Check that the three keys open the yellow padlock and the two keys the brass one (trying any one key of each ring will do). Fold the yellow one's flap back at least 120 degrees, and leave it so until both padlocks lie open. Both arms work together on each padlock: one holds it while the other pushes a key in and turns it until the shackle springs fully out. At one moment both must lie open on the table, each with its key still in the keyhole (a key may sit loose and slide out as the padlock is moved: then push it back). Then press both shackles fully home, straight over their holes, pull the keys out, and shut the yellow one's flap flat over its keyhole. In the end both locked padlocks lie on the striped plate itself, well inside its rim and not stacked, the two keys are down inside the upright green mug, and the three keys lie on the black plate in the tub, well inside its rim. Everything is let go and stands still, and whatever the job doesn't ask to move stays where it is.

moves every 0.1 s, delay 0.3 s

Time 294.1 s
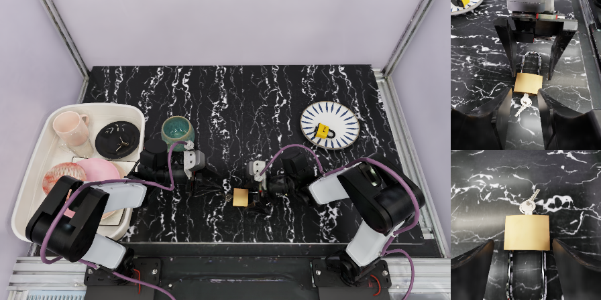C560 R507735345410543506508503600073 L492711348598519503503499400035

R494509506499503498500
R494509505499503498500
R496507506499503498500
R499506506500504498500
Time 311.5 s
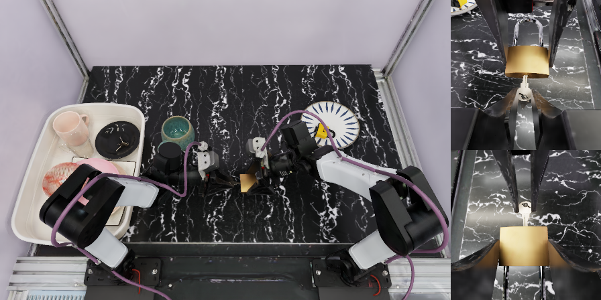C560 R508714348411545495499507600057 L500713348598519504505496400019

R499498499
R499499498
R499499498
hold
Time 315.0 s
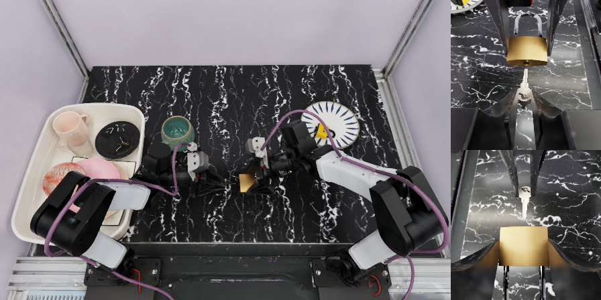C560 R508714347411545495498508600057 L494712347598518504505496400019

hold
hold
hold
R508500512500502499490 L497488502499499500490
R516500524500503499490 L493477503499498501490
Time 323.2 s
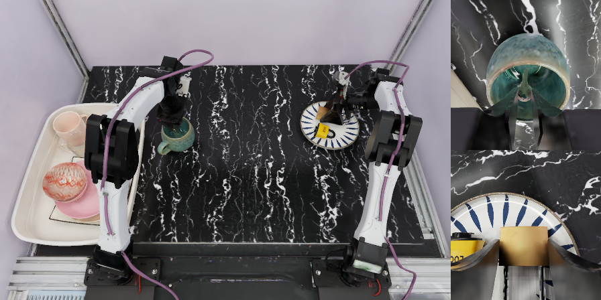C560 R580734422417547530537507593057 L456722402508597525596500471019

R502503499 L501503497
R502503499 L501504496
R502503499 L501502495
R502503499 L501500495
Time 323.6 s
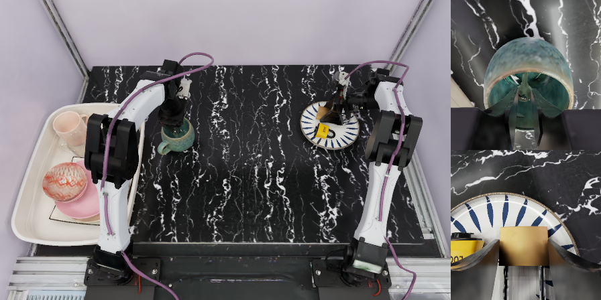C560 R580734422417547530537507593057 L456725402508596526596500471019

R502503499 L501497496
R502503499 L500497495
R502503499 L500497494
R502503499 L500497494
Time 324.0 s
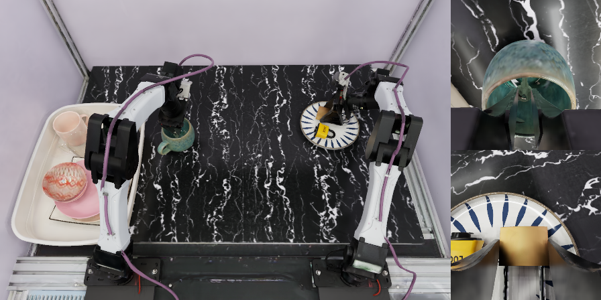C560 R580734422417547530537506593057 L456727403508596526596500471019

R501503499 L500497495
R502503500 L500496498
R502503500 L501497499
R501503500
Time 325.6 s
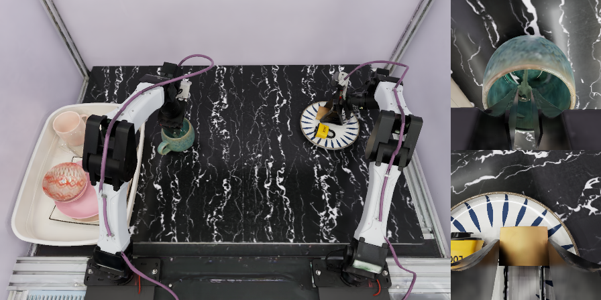C560 R580734422417548530537506593057 L456726401508596527596500471019

R501501500499500500514 L500501500499500500514
R501500500500500500509 L500501500499500500512
R500500500500500501508 L500501500499500500511
R498501499499499503500
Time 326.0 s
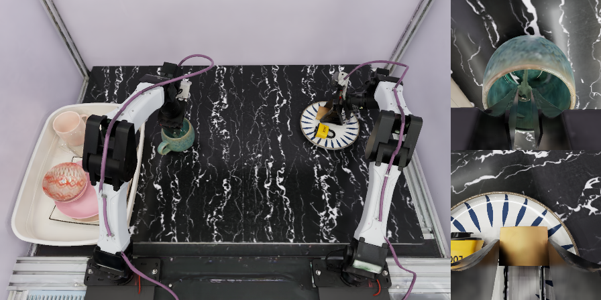C560 R580734422417548530537506593057 L456726401508596527596500471019

R497501498499499503500
R497501498499499504500
R495501497500499505500
R495501498500500505500
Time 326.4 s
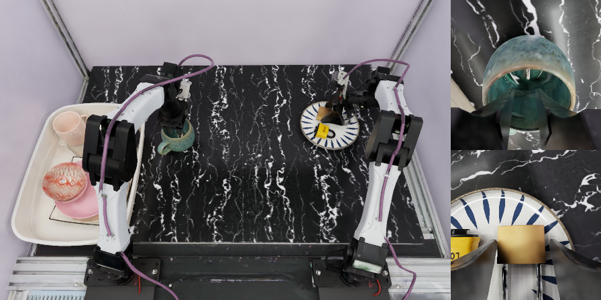C560 R581734423420551530537504593065 L456726401508596527596500471030

R495501498499500505500
R495501498499500505500
R495501498499500504500
R495501498499499503500
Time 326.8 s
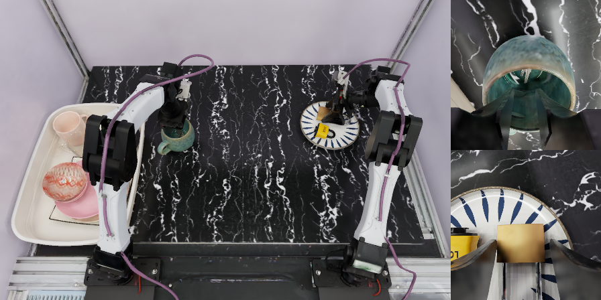C560 R581734423420551530537504593065 L456726401508596527596500471030

R495501498
R497501499 L500503500
R498501499 L499503500
hold
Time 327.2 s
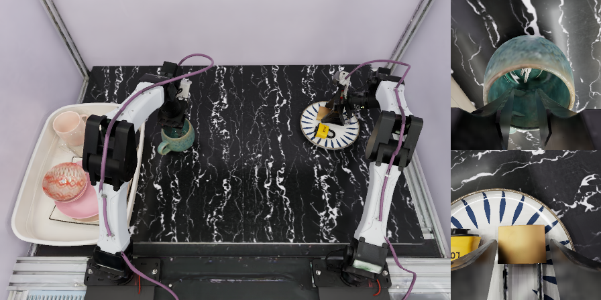C560 R581734422418548530537505593065 L456725402508596527596500471030

hold
R501501499
R501501499
R501501499
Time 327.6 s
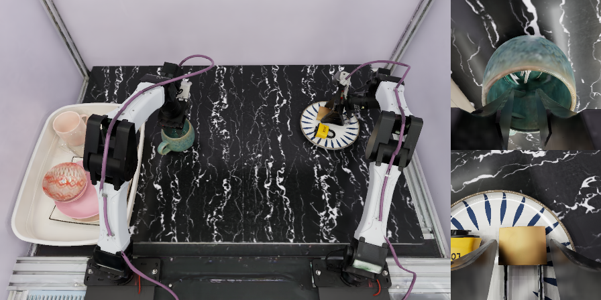C560 R581734422417547530537505593065 L456726401508596526596501471030

R501501499
hold
hold
hold
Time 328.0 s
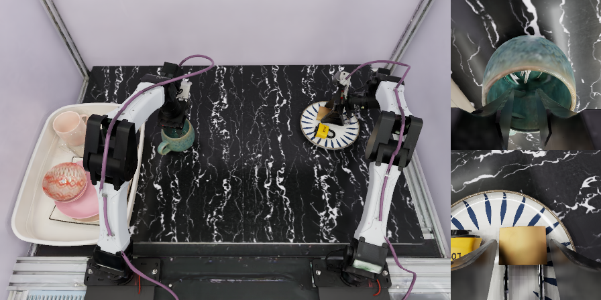C560 R581734422417547530537506593065 L456726401508596526596501471030

R502501500
hold
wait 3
R501493500 L500488500
R501485500 L500476499
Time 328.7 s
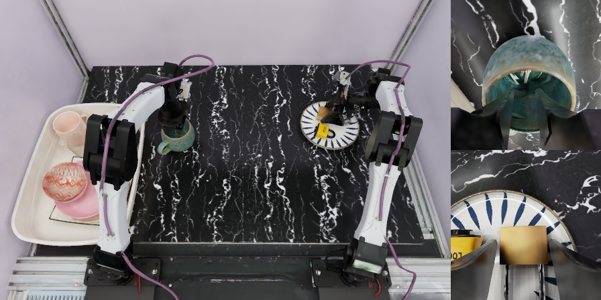C560 R581734422417547530537506593065 L456726401508596526596501471030

R504476499 L500465499
R506466499 L500460496501500499500
R509458498504500501500 L498457492502500499500
R509455497504500502500 L497455489504500499500
R508465497504500503500 L497456488505500499500
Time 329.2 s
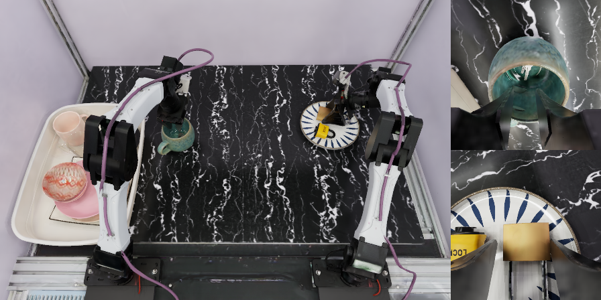C560 R581733421418550528537509593065 L456720403508596528596501471030

R506473499504500503500 L498457492507500498500
R501484500504499503500 L499462495507500498500
R497489501504499503500 L499471496505500498500
R497489504505499503500 L499476496504500499500
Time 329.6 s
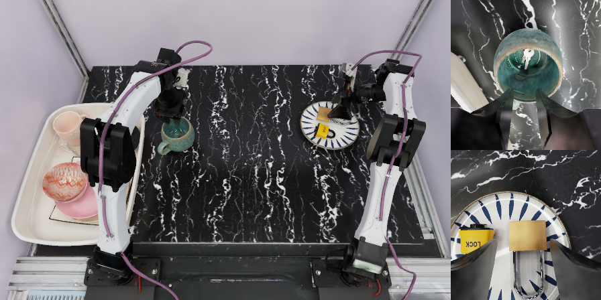C560 R584724420419551528537508592065 L456712402508595529596501471030

R498487505506499502500 L499478496504500499500
R498487505506499502500 L499476496505500499500
R498487505505500503500 L499475496505500498500
R498487505505500503500 L499475497505500498500
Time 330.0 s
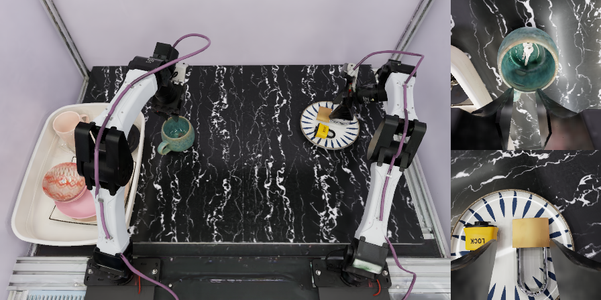C560 R584724419419551527537510592065 L455706401509594532596501471030

R498488504504500502500 L500478498505500498500
R499489504504500501500 L500481498504500499500
R500491503503500500500 L500484497504500499500
R501492503503500500500 L500484497504500499500
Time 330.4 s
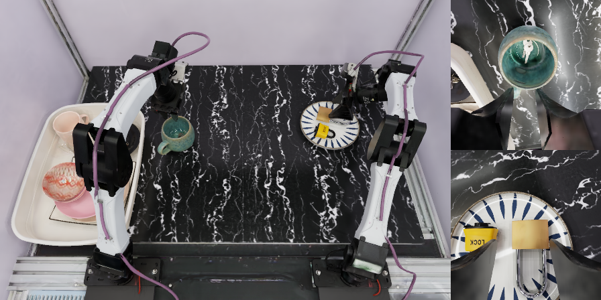C560 R584723419418550528536509593065 L455704401509594533596501471030

R501492502 L500485498504500499500
R501493502 L499486498503500499500
R501495501 L499492498
R501497500
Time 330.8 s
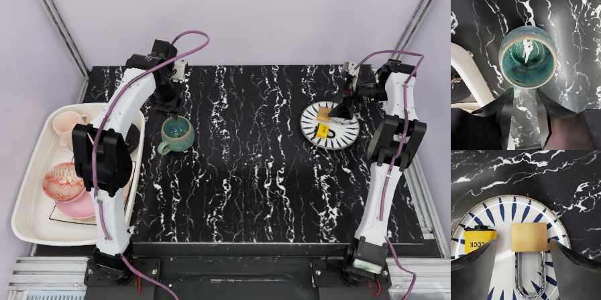C560 R584722420417548528536508593065 L455703401510594534596501471030

R501498499 L501503499
L500504499
L500504499
L500504500
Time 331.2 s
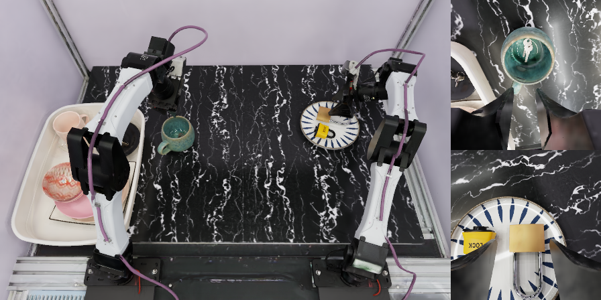C560 R584721420417548529536506593065 L455699401511592537596501471030

L500504500
R499502498 L500504500
R499503498 L500504500
R499503498 L501503500
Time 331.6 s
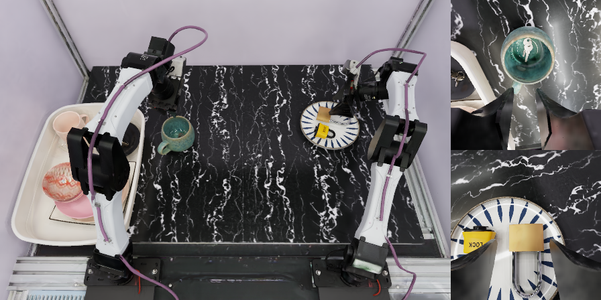C560 R584720421417548530536505593065 L455699401511592537596501471030

R499504499 L500503500
R500504499 L500503500
R500504499 L500503500
R500504499 L501503500
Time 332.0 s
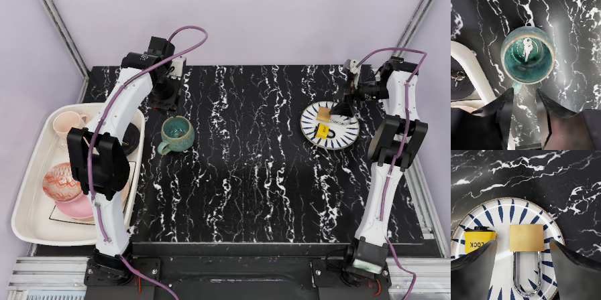C560 R584720420417548530536505593065 L455699401511592537596501471030

R500504499 L501503500
R500504499 L500503500
R500504500 L500503500
R500503500 L500503500
R500503500 L500503500
R500503500 L500503500
R500503500 L500503500
R500503500 L500502500
R500503500
R500503500
R500503500
R500503500
R500503501
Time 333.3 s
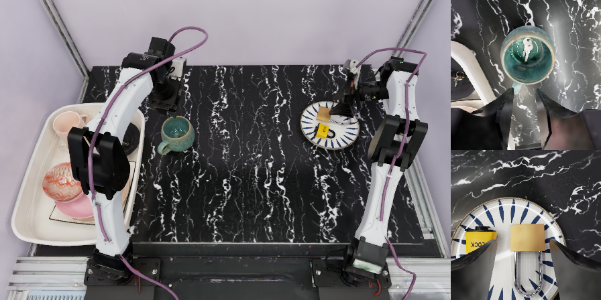C560 R584720420417548529536506593065 L455699401510593536596501471030

R500503500
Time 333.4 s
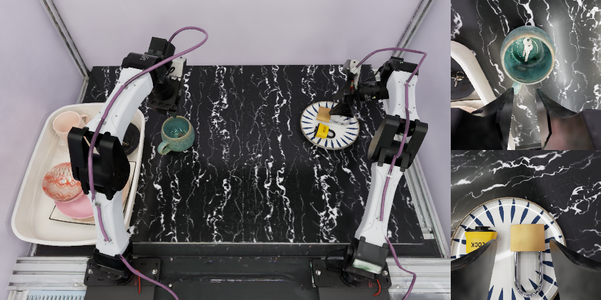C560 R584720420417548529536506593065 L455699401510593536596501471030

done
